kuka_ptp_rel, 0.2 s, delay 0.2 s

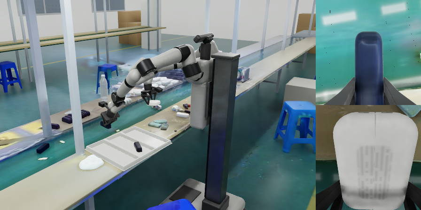R joints -56 27 -61 -85 -24 -46 -86, 403 -23 115, -17 -1 -98, -2 100 -1, 59. L joints -65 63 -90 -82 88 16 0, 450 362 72, 51 -9 -85, -17 -98 0, 27. Camera -785 1532 807, 55 -76 -34, -81 -59 0

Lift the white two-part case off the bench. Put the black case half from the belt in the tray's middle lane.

R: PTP_REL {A1 -1.92, A2 -0.22, A3 -2.11, A4 1.56, A5 0.46, A6 -0.33, A7 2.31}
R: GRIP(18.8)
L: PTP_REL {A1 -1.87, A2 7.03, A3 -5.48, A4 -2.90, A5 -10.01, A6 -6.34, A7 -7.65}
L: GRIP(0.0)
